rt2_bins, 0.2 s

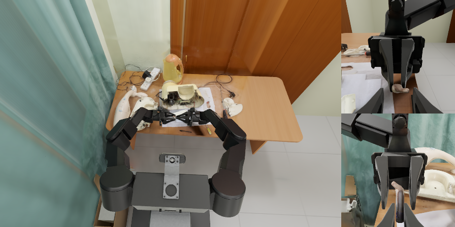R 518 -22 132, -1 100 0, 100 1 1, 9. L 517 7 130, -1 -100 -2, -100 1 0, 31. Camera -139 -5 1194, 54 3 -84, 4 -100 0

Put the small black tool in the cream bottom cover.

0 128 128 128 128 128 128 243 128 128 128 128 128 128 174
